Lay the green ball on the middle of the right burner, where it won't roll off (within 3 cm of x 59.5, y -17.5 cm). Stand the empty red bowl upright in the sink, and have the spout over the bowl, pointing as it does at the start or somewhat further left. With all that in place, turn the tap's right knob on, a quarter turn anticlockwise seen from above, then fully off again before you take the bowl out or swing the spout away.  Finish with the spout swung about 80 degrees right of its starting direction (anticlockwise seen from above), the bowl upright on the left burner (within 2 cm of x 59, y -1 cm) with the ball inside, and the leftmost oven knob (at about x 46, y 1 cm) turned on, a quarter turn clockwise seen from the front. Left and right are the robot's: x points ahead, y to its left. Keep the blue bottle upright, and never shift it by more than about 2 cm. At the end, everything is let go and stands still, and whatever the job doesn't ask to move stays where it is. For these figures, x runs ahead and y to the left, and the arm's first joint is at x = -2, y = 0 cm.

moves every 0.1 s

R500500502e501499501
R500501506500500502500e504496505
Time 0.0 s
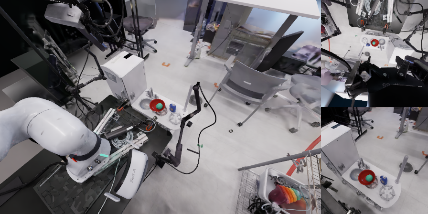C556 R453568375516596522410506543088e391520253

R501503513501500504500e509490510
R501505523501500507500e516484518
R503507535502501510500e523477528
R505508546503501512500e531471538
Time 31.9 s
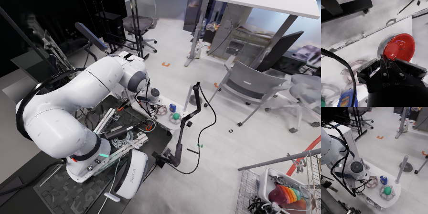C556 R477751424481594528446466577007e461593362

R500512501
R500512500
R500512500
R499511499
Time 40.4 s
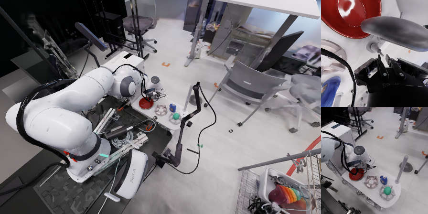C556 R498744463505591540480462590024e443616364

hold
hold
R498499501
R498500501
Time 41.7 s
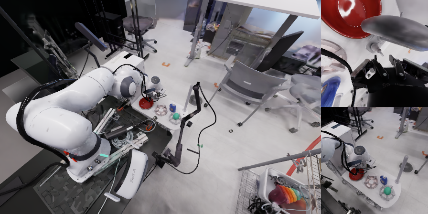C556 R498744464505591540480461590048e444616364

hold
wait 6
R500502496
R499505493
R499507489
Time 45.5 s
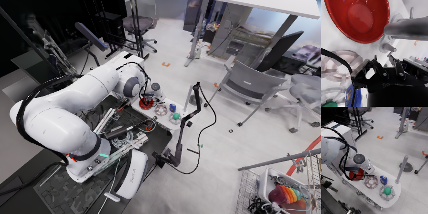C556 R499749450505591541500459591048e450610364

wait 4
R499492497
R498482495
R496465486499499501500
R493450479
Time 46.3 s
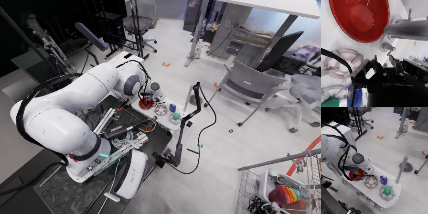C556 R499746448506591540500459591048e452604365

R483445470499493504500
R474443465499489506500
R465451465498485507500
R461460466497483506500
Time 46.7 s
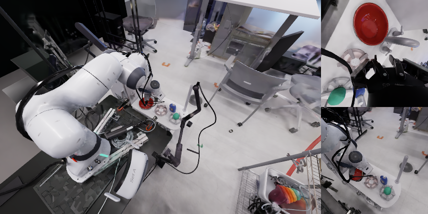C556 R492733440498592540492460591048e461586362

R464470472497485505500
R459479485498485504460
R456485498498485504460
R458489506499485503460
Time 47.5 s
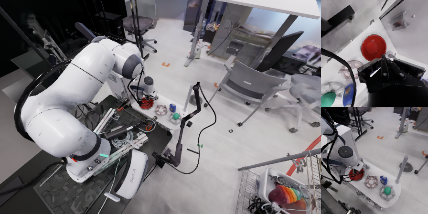C556 R468728437483593533468463587000e457574364

R502496523
R508496524
R511497525
R510498525
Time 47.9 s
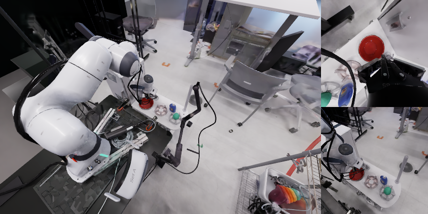C556 R467727440483593533467463587000e454574366

R509499525
R508500524
R508501524
R508502523
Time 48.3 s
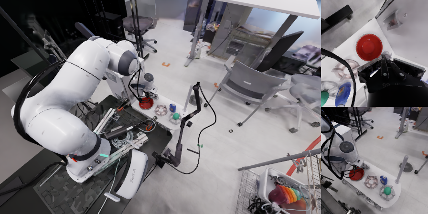C556 R468726443482593533467463587000e452574367

R508503520
R507504517
R507505515
R507505514
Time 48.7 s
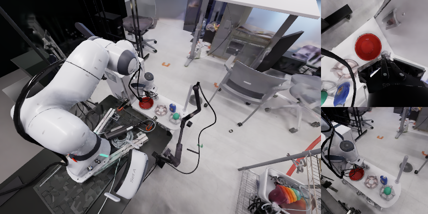C556 R468726444482593533467463587000e451575367

R507505514
R507505514
R506504514
R505502512
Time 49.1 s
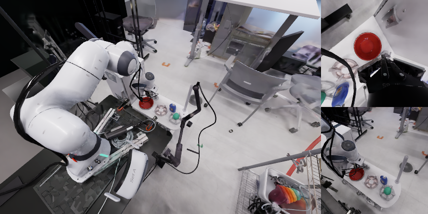C556 R469727446482593532467464587000e450576368

R504500509
R502499505
R502499501
hold
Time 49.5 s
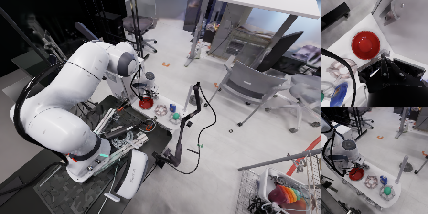C556 R470727448483593533469463588000e450578368

R500499498
R499499498
R499499498
R499499498
R499499498
R499499498
R499499498
R499499498
R505499497500499500500
R511499496501498499500
R517499495501497499500
R520499494501496498500
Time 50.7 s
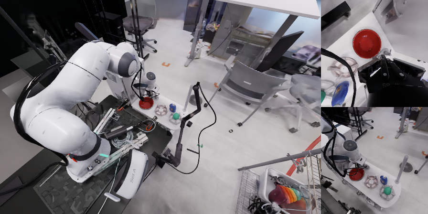C556 R472727447483593533469463588000e451578368

R523499494501494498500
R525499495501493497500
R526499498501492497500
R527498502501491497500
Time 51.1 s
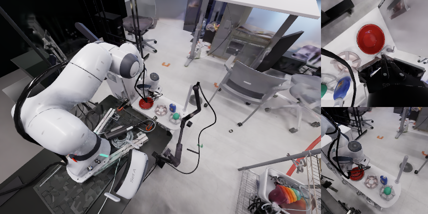C556 R479727445483593532464464586000e454578366

R528498506501491497500
R528499509502491496500
R528501512502491496500
R527503514502491496500
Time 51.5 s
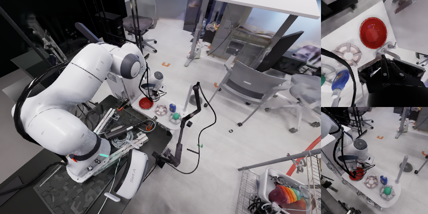C556 R487726445483594531458465584000e455579365

R525504516502491496500
R524505518502491496500
R521505519502492497500
R518505519502493497500
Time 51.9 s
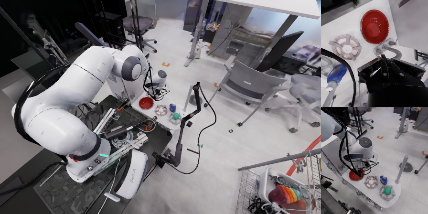C556 R492726448483594530452466581000e456582365

R516505519502494497500
R514505519501494497500
R511504516501495497500
R507504513501496497500
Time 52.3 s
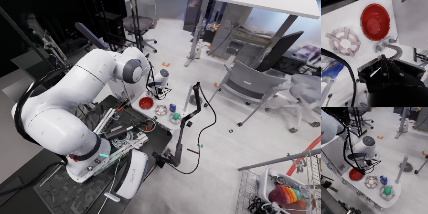C556 R496726451483594530448466578000e456586365

R500503502501498497500
R495502494
R494501492
R494498489501498498534
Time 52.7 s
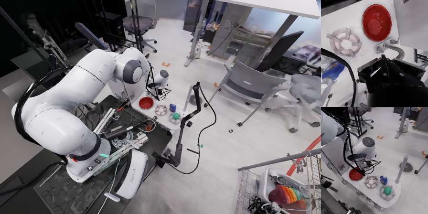C556 R495728449483594529448467578002e456586365

R493495490502499498534
R493491490502499498531
R494489491503499498522
R494489491503499498513
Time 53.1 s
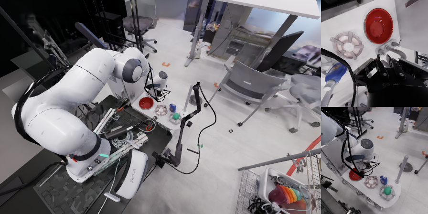C556 R493729446483594528447467578032e456584365

R495489491503499498505
R495489491502499498500
R496490492
R497490495502499498500
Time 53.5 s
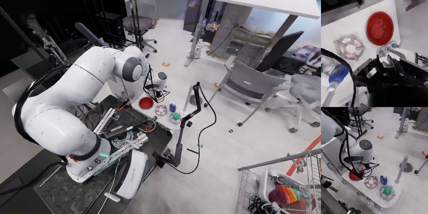C556 R492728444483595528447467578034e457582365

R498490498503499498500
R499491500503500498500
R500491501503500498500
R500492501503499498500
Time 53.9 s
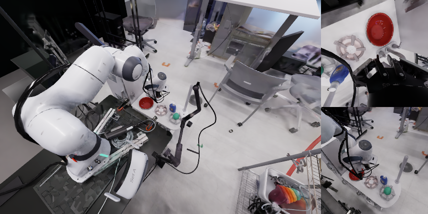C556 R492728443483594528447467578034e457581365

R500492501503499498500
R500493501
R500495500
R500497500
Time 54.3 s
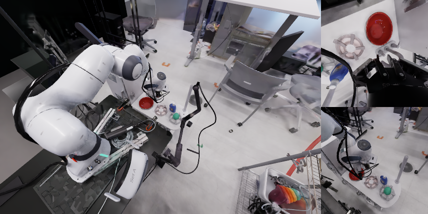C556 R492726443484594530446466577034e457579364

hold
hold
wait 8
R498505498499500500500e498503502
R491514490498500501500e492506505
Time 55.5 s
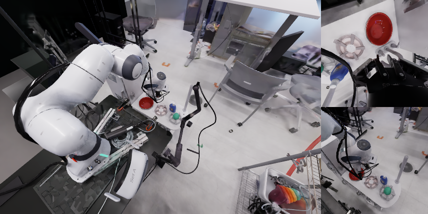C556 R491726443484594530446466577034e457579364

R482526478496500502500e483510510
R473538465493499502500e472515516
R469544457492497501500e463519519
R470543456492497500500e457521521
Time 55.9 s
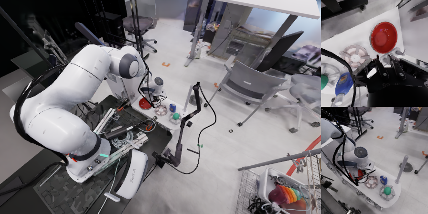C556 R484736433482595526448468579034e451582367

R476537460494496499500e455520519
R484528468496496498500e457518516
R491519477498497497500e463515512
R496511486499497497500e473511508
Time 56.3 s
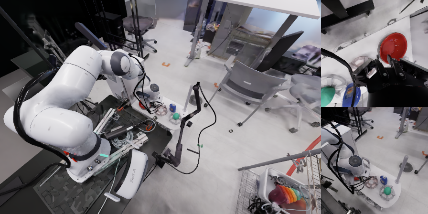C556 R479744422485596522446473580034e440586372

R499506494499497499500e483507505
R500502499
hold
R501500502
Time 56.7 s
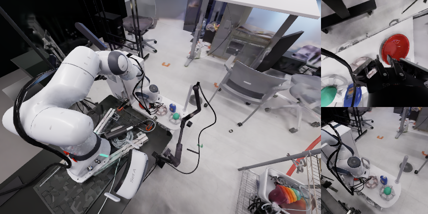C556 R479745421486597521445474580034e437587373

R500501502
R499501503
R499501503
R499502502
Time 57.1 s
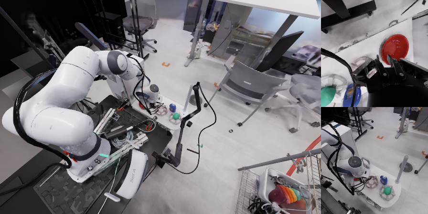C556 R479745421484596521444474579034e437587373

R500502502
R500503501
R501502501
R501502501
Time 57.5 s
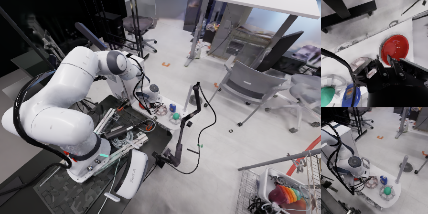C556 R478745421484597521444474579034e436588373

R501501501
hold
hold
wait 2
R498512503
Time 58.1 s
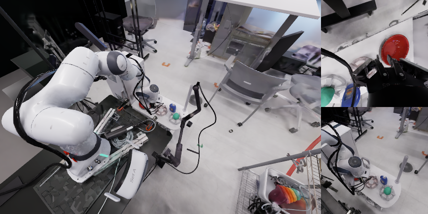C556 R478746421484597521444474579034e436589373

R496524506
R495531507
R495533507
R495529507
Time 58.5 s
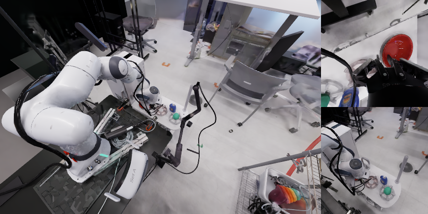C556 R477753422484596521444474579034e436595372

R496523507
R498514507
R499507506
R499503504500501499466
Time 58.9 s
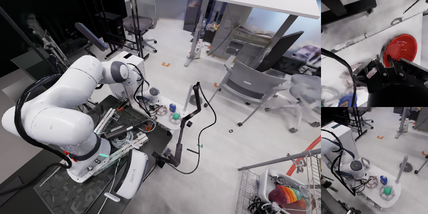C556 R477757423484596521444473579032e436600372

R500501503500501499466
R500500502500501499470
R500501501500500499479
R500501500500500499488
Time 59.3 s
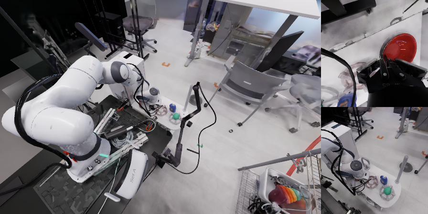C556 R477757424484596522444473579008e436600372

R500501500499500499492
R500501500499500499493
R500501500499500499493
hold
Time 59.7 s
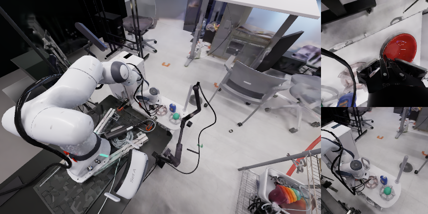C556 R477757424484596521444473579008e436600372

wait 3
R500493499
R500485499
R500472499
R500460498e502457505
